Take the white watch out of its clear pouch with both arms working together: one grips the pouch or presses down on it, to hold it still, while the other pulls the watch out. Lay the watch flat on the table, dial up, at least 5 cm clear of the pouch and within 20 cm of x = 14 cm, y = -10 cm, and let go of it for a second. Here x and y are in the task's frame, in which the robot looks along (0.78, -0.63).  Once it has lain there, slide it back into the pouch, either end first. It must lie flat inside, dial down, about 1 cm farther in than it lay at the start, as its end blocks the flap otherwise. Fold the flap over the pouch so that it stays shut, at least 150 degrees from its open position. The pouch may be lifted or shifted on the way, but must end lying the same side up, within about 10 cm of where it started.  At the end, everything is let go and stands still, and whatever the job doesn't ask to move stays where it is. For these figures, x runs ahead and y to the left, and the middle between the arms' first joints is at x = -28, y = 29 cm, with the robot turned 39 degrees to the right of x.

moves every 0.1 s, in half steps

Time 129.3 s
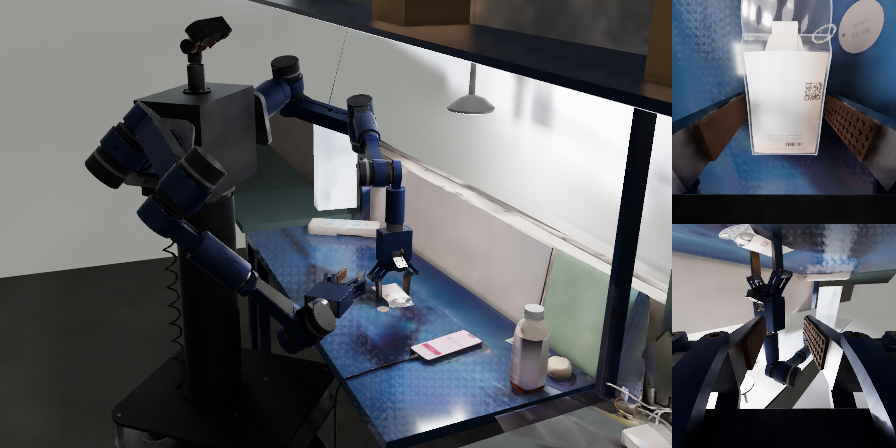C520 R509678656539500592408500539038 L535711690500600500407500464068

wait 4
L500476500
L500452500500502500490
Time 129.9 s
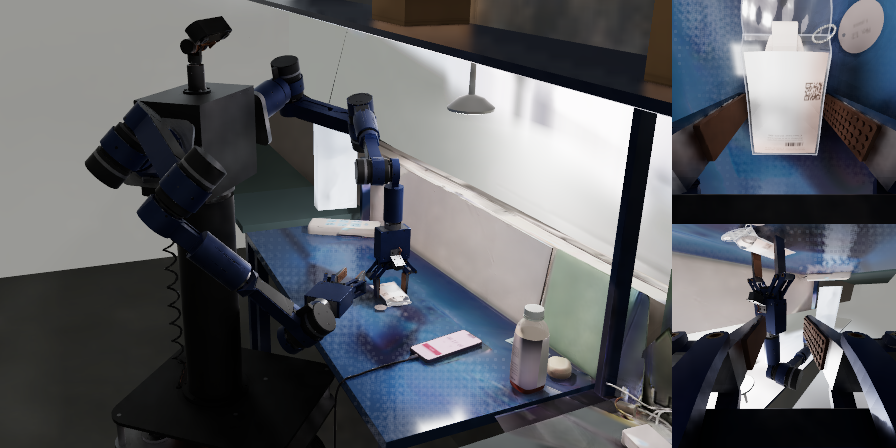C520 R509678656539500592408500539038 L534708689499600500406499465068

R503502507 L493432505499524498490
R506502517 L486420509499542498490
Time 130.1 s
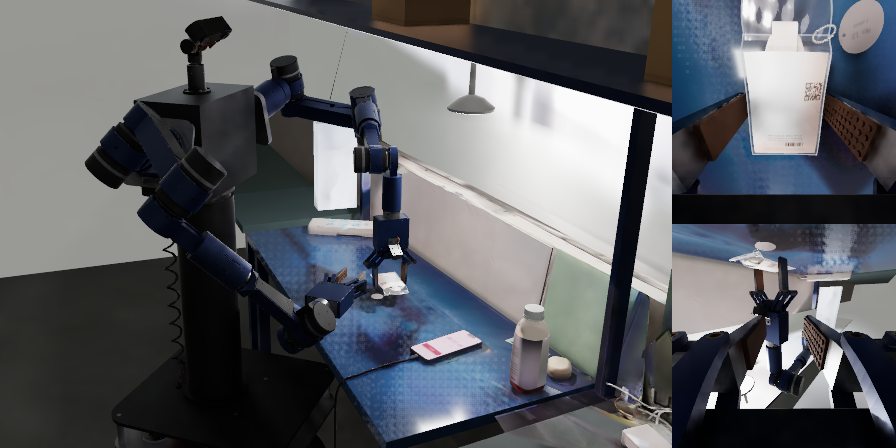C520 R510678657539500592408499539038 L533700690500600500403500477068

R514504531 L486436509500548500490
R517506541 L485454510500552500490
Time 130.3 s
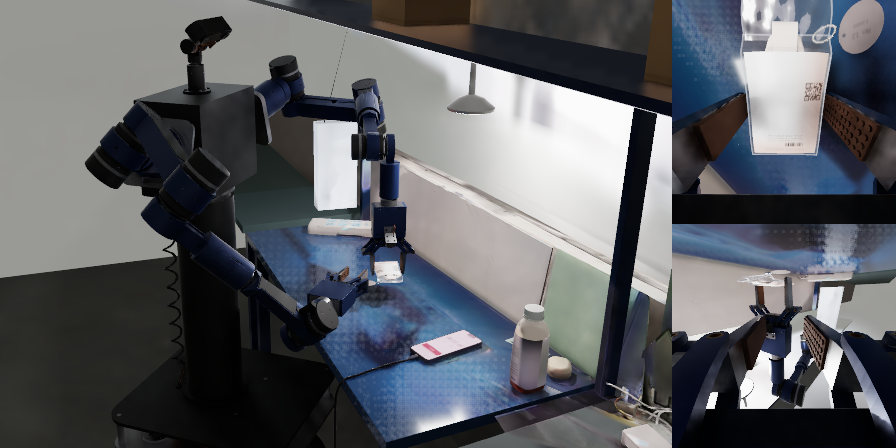C520 R511679661539500592408499539038 L531694691500600500400500497068

R517506545 L481460511500552500490
R519506544 L481460511500552500490
